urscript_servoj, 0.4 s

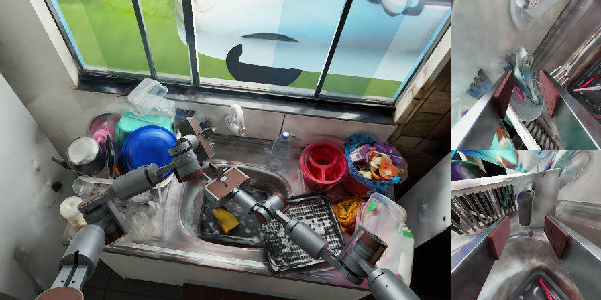R joints -46 101 25 -45 40 0 4, 612 200 67, 61 76 -21, 75 -64 -15, 43. L joints -135 -78 148 -97 -13 83 -4, 693 216 181, 65 -10 -75, -65 -58 -49, 31. Camera -7 43 1299, 50 7 -86, 14 -99 0
servoj([-0.8103, 1.7648, 0.4289, -0.7853, 0.7030, 0.0004, 0.0705]) # right
rq_move(125) # right
servoj([-2.3632, -1.3611, 2.5897, -1.6852, -0.2309, 1.4563, -0.0745]) # left
rq_move(160) # left

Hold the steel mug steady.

servoj([-0.7699, 1.7960, 0.3799, -0.7179, 0.7214, -0.0305, 0.1111]) # right
rq_move(122) # right
servoj([-2.3577, -1.3665, 2.5847, -1.6763, -0.2270, 1.4529, -0.0702]) # left
